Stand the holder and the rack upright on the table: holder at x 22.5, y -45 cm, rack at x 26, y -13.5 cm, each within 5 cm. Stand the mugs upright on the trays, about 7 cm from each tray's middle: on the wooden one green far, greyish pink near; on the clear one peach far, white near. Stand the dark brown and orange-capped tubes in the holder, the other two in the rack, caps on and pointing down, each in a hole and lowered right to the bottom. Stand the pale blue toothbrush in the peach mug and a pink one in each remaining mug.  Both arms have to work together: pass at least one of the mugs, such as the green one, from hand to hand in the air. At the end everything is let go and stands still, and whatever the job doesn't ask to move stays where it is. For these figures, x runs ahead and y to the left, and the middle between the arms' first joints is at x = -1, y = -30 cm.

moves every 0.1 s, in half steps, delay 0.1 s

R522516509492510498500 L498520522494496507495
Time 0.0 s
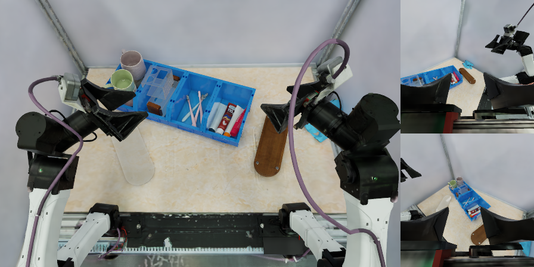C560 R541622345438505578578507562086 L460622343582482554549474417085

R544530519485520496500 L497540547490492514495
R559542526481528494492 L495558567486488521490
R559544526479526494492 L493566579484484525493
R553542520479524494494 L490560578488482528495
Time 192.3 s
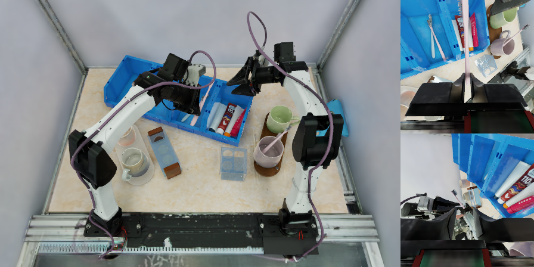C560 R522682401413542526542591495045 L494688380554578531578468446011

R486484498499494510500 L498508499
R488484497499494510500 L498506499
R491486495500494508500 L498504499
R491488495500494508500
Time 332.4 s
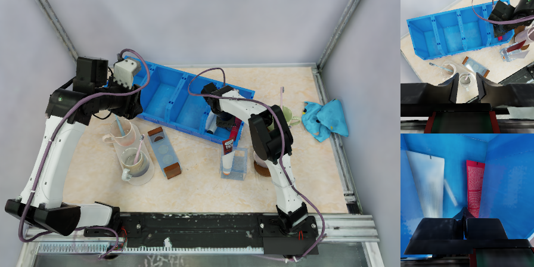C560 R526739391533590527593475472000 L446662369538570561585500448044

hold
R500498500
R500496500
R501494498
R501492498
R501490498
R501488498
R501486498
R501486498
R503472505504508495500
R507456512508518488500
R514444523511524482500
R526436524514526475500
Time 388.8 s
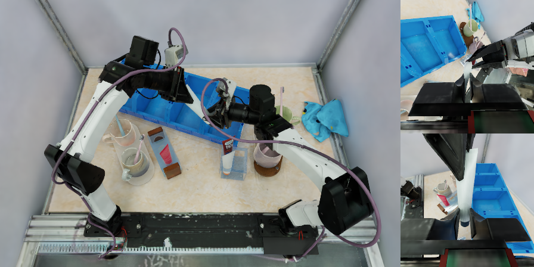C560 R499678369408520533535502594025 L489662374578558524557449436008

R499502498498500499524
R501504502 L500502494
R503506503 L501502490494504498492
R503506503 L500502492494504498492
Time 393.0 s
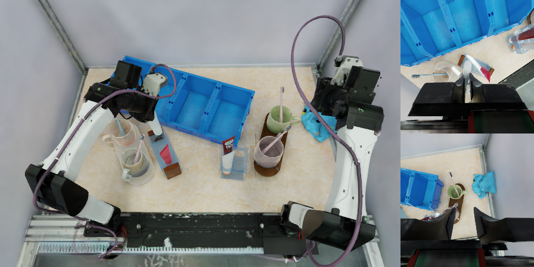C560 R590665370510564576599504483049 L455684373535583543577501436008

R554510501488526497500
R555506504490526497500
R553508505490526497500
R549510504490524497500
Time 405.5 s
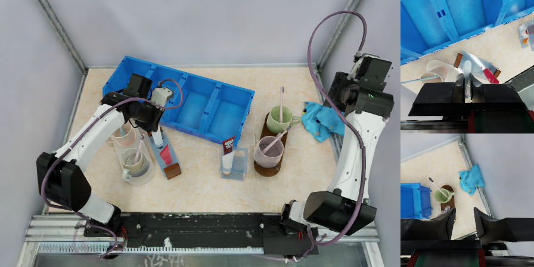C560 R602666370527570566593500462049 L455702372530589535577499436008

L498506499507502496492
L498508499507500496492
L498506499507500496492
L498504499507500496492
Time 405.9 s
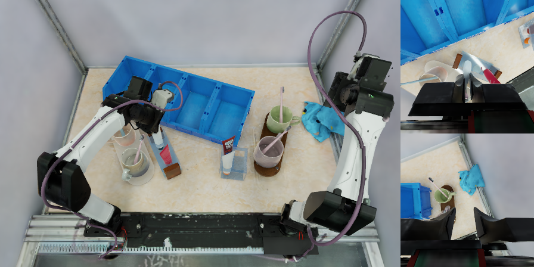C560 R602666370527570566593500462049 L455704372531588535577499436008

L498504499507500496492
L498504501507500496492
L498508501507500498492
L499506502
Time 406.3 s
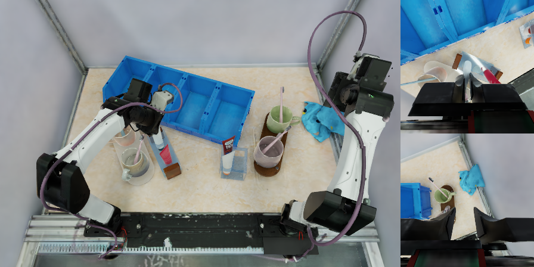C560 R602666370527570566593500462049 L455705372531588536577499436008

L499506504
L499506504
L498506501
L498506501
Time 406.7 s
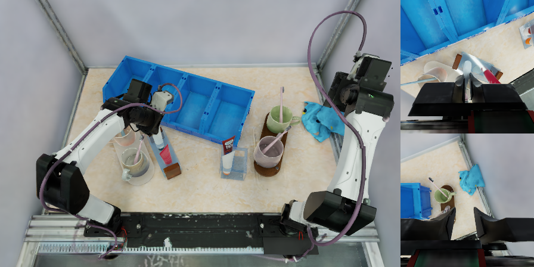C560 R602666370527570566593500462049 L455706372531588537577500436008

L498506501
L500500500500500500492
hold
hold
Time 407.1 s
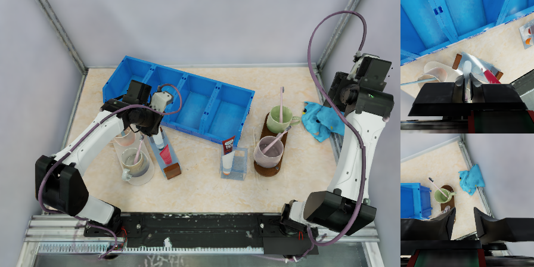C560 R602666370527570566593500462049 L455706372532587538577500436008

hold
L500500500500500500514
L500500500500500500514
L500500500500500500513
hold
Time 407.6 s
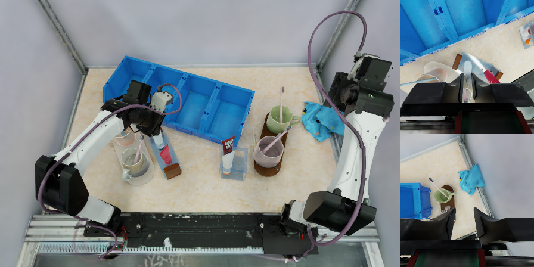C560 R602666370527570566593500462049 L455706372532587538577500436020

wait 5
L497478497
L492458491
L489432486
L484412483
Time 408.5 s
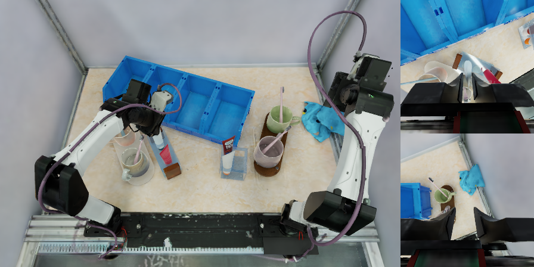C560 R602666370527570566593500462049 L455704372532587538577500436021

L480396475
L475390465
L471380458
L468378453495502503500
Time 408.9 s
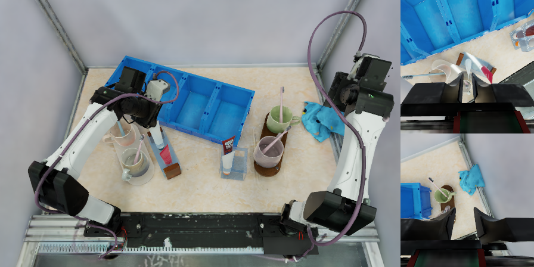C560 R602666370527570566593500462049 L454689372532585540577501436021

L471416456493502504500
L478462462490502505500
L482506468486504506500
L486516475486504506500
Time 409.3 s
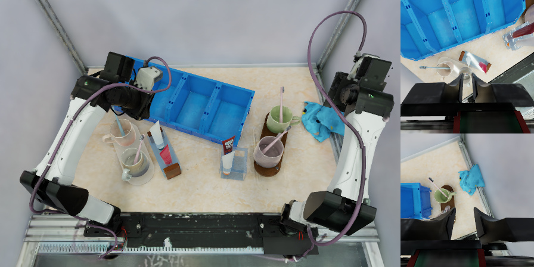C560 R602666370527570566593500462049 L452674369533584543578501437021

L490510485491504504500
L493508490493502504500
L493504494
L497500497
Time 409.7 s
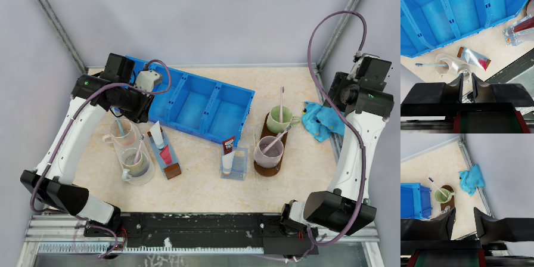C560 R602666370527570566593500462049 L451676367532587538577500436021

hold
L499494502
L501494504
L501496502
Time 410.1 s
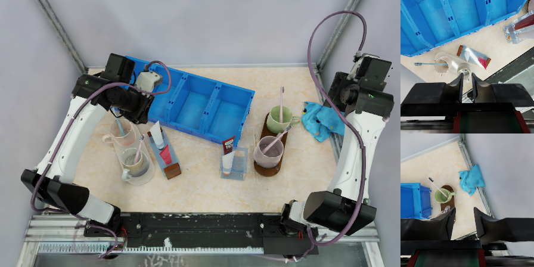C560 R602666370527570566593500462049 L450676366531588537577500436021

hold
hold
hold
L499498502502500499538
L501498502502500499538
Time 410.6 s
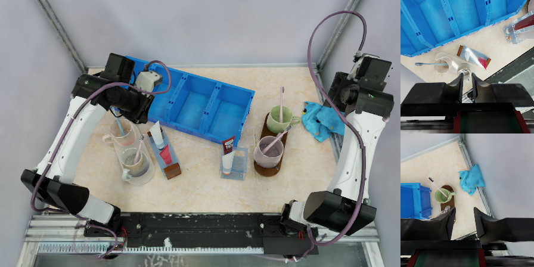C560 R602666370527570566593500462049 L450676366531587537577500436026

L501498502502500499527
hold
hold
hold
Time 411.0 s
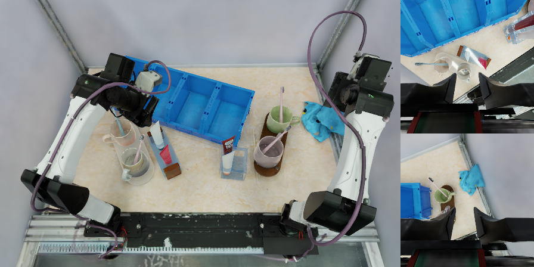C560 R602666370527570566593500462049 L450676366531587537577500436058

hold
hold
hold
hold
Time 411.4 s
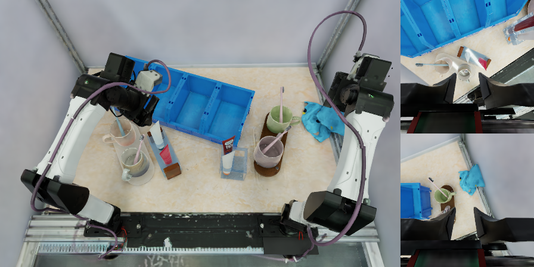C560 R602666370527570566593500462049 L450675367532587538577500436058

L499502498
L499502496
L497502495
L497502495
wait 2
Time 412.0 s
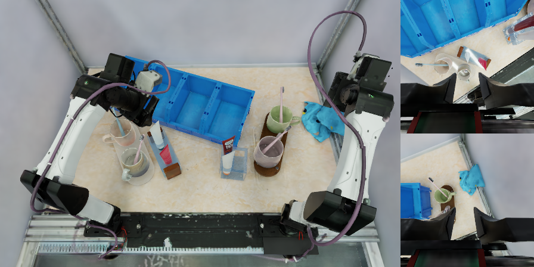C560 R602666370527570566593500462049 L450675367532587538577500436058

hold
hold
hold
hold
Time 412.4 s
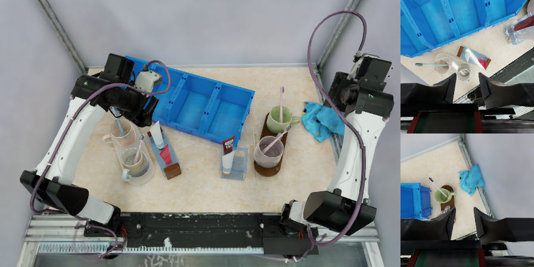C560 R602666370527570566593500462049 L450675366532587538577500436058

hold
hold
hold
hold
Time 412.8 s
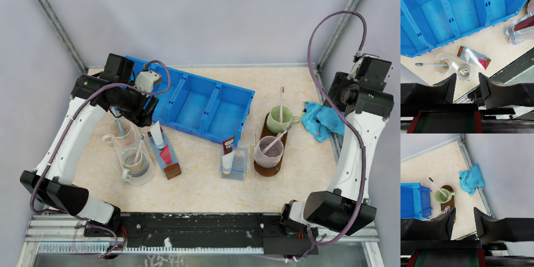C560 R602666370527570566593500462049 L450675366532587538577500436058

hold
hold
hold
hold
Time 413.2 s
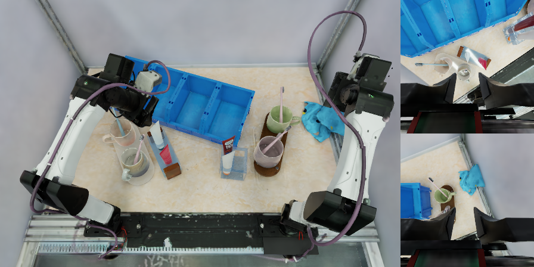C560 R602666370527570566593500462049 L450675366532587538577500436058

done
